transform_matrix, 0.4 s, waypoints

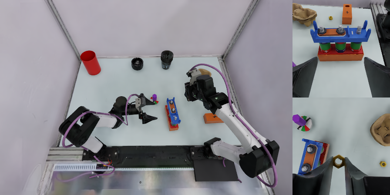R 285 -188 210, 72 27 -64, 35 -94 0, 22. L 210 0 153, 11 -99 -4, -99 -11 1, 87. Camera -183 30 969, 51 1 -86, 0 -100 -2
right matrix: 0.599 0.353 0.719 0.285 0.222 -0.936 0.274 -0.188 0.770 -0.004 -0.638 0.210; gripper: 0.022
left matrix: 0.014 -0.994 0.112 0.210 -0.043 -0.112 -0.993 0.000 0.999 0.009 -0.044 0.153; gripper: 0.087

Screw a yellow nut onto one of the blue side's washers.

right matrix: 0.398 0.755 0.521 0.281 0.469 -0.656 0.592 -0.107 0.789 0.009 -0.615 0.202; gripper: 0.009
left matrix: 0.015 -0.994 0.111 0.210 -0.043 -0.112 -0.993 0.000 0.999 0.010 -0.045 0.152; gripper: 0.088
